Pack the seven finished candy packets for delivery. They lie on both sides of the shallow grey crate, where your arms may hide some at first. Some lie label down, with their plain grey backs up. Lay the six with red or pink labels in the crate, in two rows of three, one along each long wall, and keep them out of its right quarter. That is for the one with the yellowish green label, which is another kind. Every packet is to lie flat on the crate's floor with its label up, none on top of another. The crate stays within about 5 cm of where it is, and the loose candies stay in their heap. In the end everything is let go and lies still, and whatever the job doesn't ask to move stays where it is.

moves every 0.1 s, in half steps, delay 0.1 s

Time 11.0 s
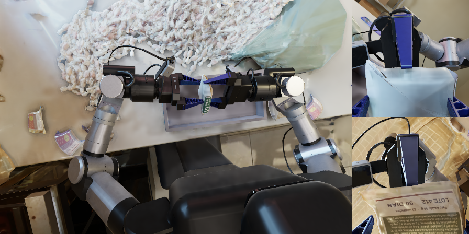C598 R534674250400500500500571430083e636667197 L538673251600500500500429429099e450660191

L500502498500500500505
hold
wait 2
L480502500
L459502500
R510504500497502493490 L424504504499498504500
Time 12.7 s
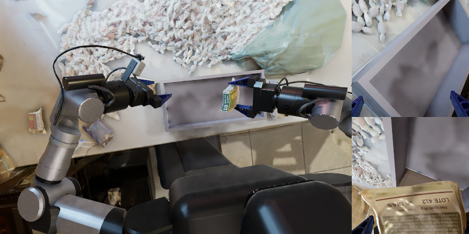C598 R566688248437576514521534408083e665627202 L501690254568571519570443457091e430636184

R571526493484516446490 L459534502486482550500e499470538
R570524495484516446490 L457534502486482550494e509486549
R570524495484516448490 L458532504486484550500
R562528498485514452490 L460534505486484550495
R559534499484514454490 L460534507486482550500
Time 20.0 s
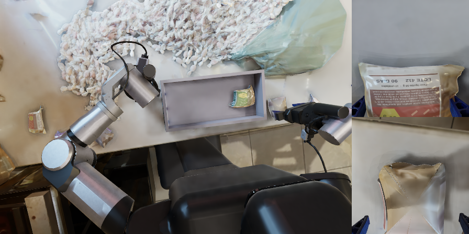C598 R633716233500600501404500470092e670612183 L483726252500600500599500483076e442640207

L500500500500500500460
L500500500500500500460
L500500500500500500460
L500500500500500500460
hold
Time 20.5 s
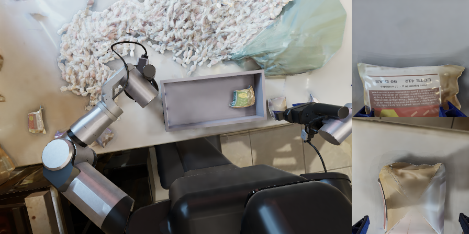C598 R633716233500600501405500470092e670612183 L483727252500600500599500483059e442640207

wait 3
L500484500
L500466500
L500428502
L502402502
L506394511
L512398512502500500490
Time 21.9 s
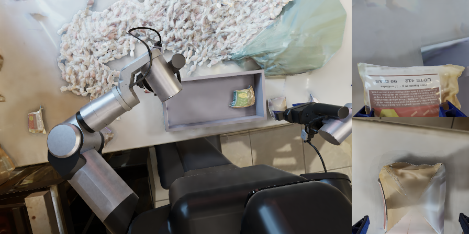C598 R633716233500600501405500470092e670612183 L497706258496600500600504492060e450633220

L500500500500500500490
L500500500500500500490
L506512503
L504504501
L490502500
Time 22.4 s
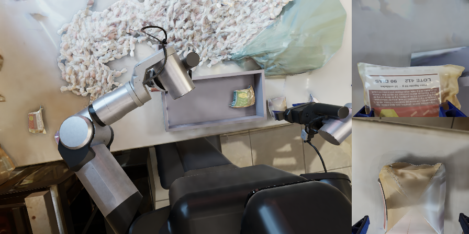C598 R633716233500600501405500470092e670612183 L501706259491600500600509500060e456634224

L494502499
L496502499
L496502499
L503486496
L512468492
L544458484500496502490
L568456476501494504490e538462536
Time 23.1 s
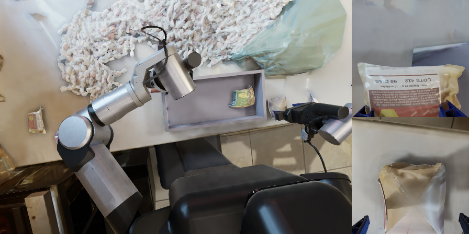C598 R633716233500600501405500470092e670612183 L503702257489599499599511503060e459632226

L590478464501492504490e557466542
L595496463502488509490
L572528467499492506490
L538548483499496504490
L505570493e514506503
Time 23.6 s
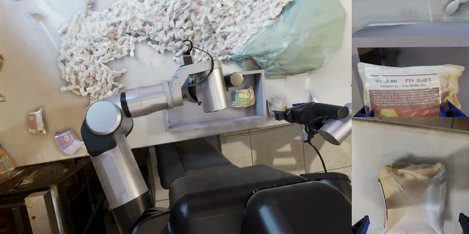C598 R633716233500600501405500470092e670612183 L521703250485599498598516511060e471631232

L492580498e500504498
L481568504
L490558500
L498538498
L498520498
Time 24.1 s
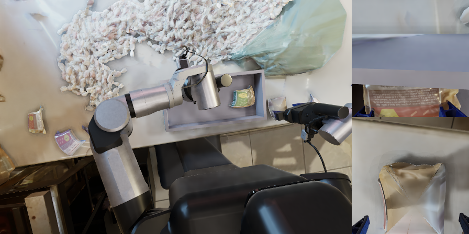C598 R633716233500600501405500470092e670612183 L519720249484599498598516512060e472635231

L502506500
L502502500
hold
hold
R500514502 L502500500500500500514
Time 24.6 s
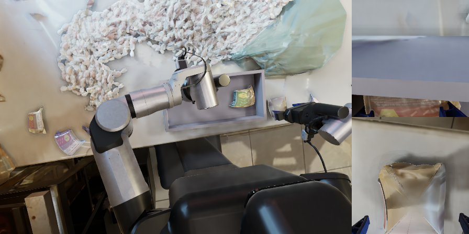C598 R633716233500600501405500470092e670613184 L519721249484599498598517512060e472636231

R499526504 L502500500500500500510
R497536504500498502500 L502500500500500500507
R495540505
R495530503 L504480501
R498518500 L508460502e500468512
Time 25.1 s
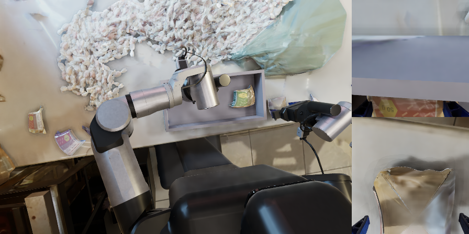C598 R632723234500600501405500469092e669618184 L519721249484599497598517512069e473635231

R500508500500500500460 L513420505e500446520
R498504500500500500460 L515392505
R498502500500500500460 L517410507
R498502498500500502460 L513440507
R498500500500500502460 L504472501e500466508
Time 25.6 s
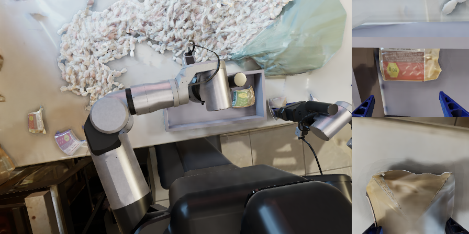C598 R632725234500600501405500468059e669620185 L523702250484599497598516512069e473625235

R498500500500502500460 L502490502e499474504
R500500502500500500460 L496498501
hold
R498478500
R500454500
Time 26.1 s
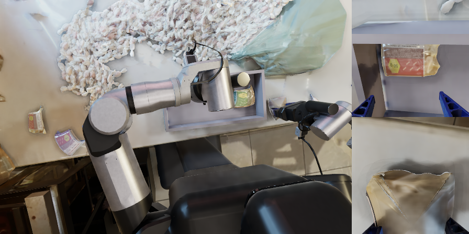C598 R632724234500600500405500469059e669619185 L523699250484599498598517512069e474621236

R501428527
R501412547e504456523 Le499474504
R503414580e500470543 Le501470504
R502424596 L497500504
R504442584
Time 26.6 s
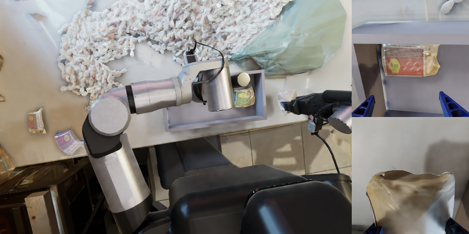C598 R632706245499600499405499469059e670609191 L523699250484599498598517512069e474618236

R504464552
R502486521
R502496509 Le500482502
Le500484502
L497498504
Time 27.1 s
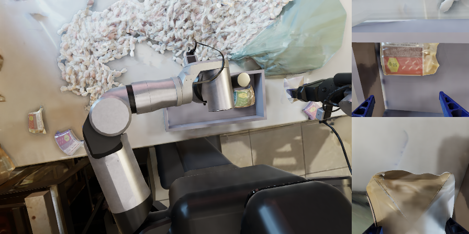C598 R632699254499600501405500469059e669606198 L523699250484599498598517512069e474616237

hold
hold
hold
hold
hold
hold
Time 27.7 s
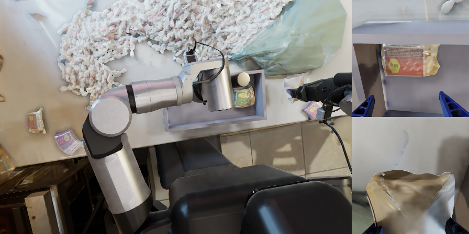C598 R632699254500600500405500469059e669607198 L523699250484599498598517512069e473616236

hold
R482496499503498507490 L498498500500498492500
R464490499503498515490 L498494500497496485500
R425482500508494534490 L496486497492490470505
R394474500511490547490 L498478498488484457505
R382470498514488552490 L492474500485480452507
R376468500516488554490 L496474499486482448500
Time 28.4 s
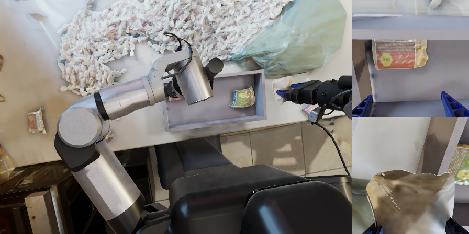C598 R611694254468595506413473460059e669615191 L522695250515598489597488522076e457617228

R374466498514490556490 L494474501486480448506
R374466498512488555490 L492474500486478448500
R374468498512488555490e471598482 L491474504486478448507
R376468499514488556490e460606486 L489474502484480448505
R374466496514488556490 L489474504483478450506
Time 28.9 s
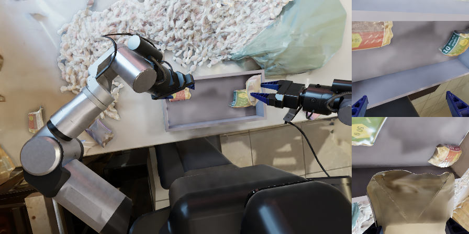C598 R581686253429569510438443447059e664634185 L521688250558580483578452539085e441623214

R376466499512490555490 L489476506485478450500
R374466498511488557490 L489474504486478448507e487560451
R374466498512488555490 L487476502483478450505e497564453
R380468497510488553490 L489474502484480448507
R385468496509488551490 L489474504484480448505
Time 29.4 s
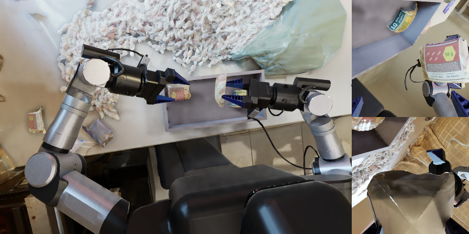C598 R548677252403524505479429433059e647659186 L519679250590541488540429558095e436636202

R417478498505492538490 L489476504483482452506
R447486498504494523490 L489478502484482454500
R477496502500498510490 L492484500490486466500
R494498501 L494494499494492478500
L498494502496498489500
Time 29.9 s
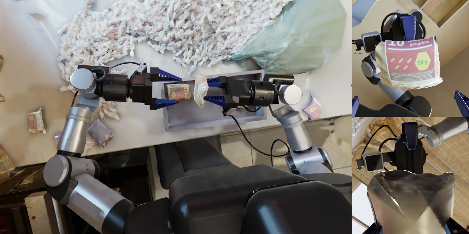C598 R533673251400500500500429429059e631670189 L517673251600501500501429570102e440648195

hold
hold
hold
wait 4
L512500500
L525500499
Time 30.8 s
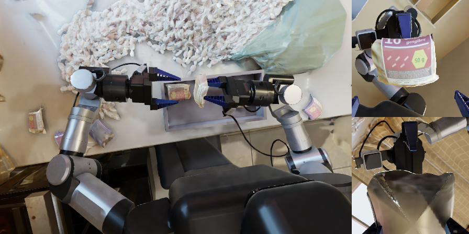C598 R533673251400500500500429429059e631670189 L518673251600500500500429571102e442650195

L553500498
L576502498
L578500497
L568500497
L547500497
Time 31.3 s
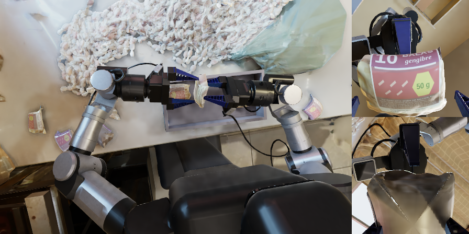C598 R533673251400500500500429429059e631670189 L534673252600499500499430571102e444652196

L531500498
L512502500502500502460
L504502499502500502460
L500502500500498502460
L500502500500500500460
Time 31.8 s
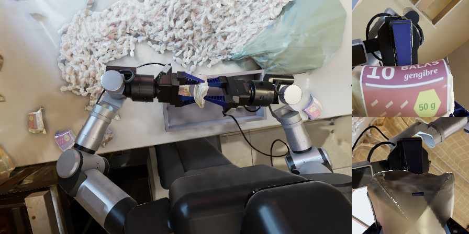C598 R533673251400500500500429429059e631670189 L538672251600500500500429571071e446653196

L500502500500500500460
L498502500500500500460
hold
R498500500500500500530
R498500500500500500530
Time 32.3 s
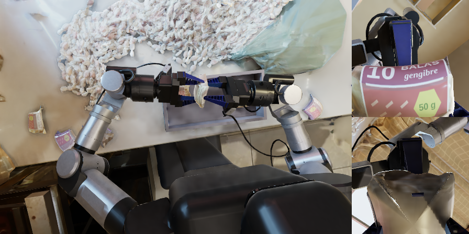C598 R533673251400500500500429429064e631670189 L538672251600500500500429571070e445653196

R500500500500500500524
R500500500500500500506
hold
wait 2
R518500499
R536500501
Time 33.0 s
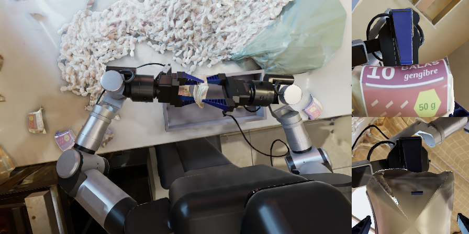C598 R533673251400499500500429429088e632670189 L538673251600500500500429571070e445653196

R579506501503498496500 L499504496502502509490
R608508498505496495500 L499510494505504515490
R621520497514490482500 L497514485508512530490e480470510
R620528491521480474500 L494522477512516543490
R620530489526474468500 L492518478518518546490
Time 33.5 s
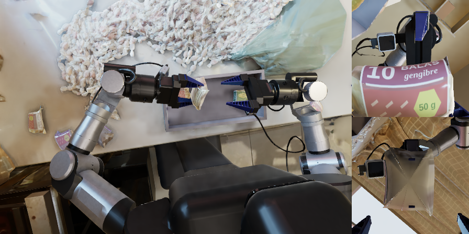C598 R556675249401508492501435424088e642663189 L537677248598518495517428568070e442648198

R621534487529472465500 L495522471517520550490
R621534487531472465505 L495522471516520552490
R619532486529472465505 L494522470517522550490
R619532484529472465500 L493522472517522550490
R619532484531472465500e548424517 L493522472516522552490
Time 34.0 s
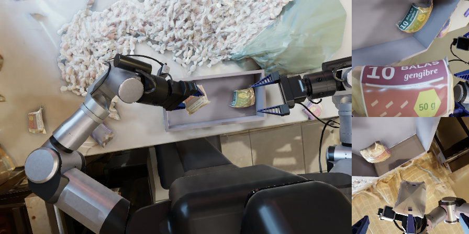C598 R591685243416546472508460409093e656647198 L533685241573566485564441550070e438630208

R619532484529472465500e547416511 L492522470516522552490
R620534480527472465500 L492522470517522550490
R620534478527470465505 L494522468517522550490
R620532480529470465505 L494524470516522552490
R620530482529472465500e529420477 L492524470516524552490e579490566
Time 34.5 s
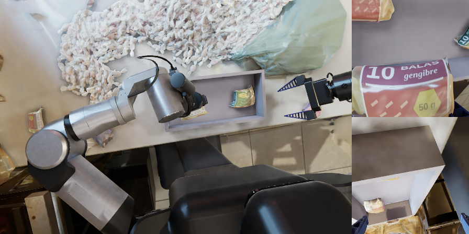C598 R619694239441575470523480405096e665632198 L530691235535593486590471531070e447620221

R620530482529472465500e526416470 L491524472516524552490e592496563
R621532474527470465500 L491528474513520547490
R618530478527470465500 L490532476512518543490
R618528480529472465505 L487550481510512531490
R616528482531472465505 L488564488507508518490
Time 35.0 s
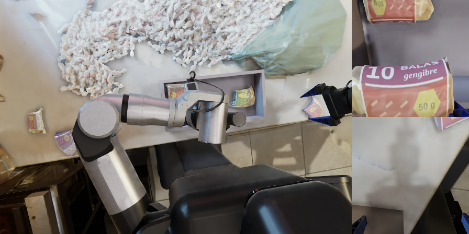C598 R651702235476596483546496411098e669617188 L527700228491600496599510514070e469620234

R601532481526476470500 L484578489500504510490
R589534484521478476500 L486586489
R553540490513486484500 L487572491
R522544494505496493500 L491554492
R505534497 L498532498
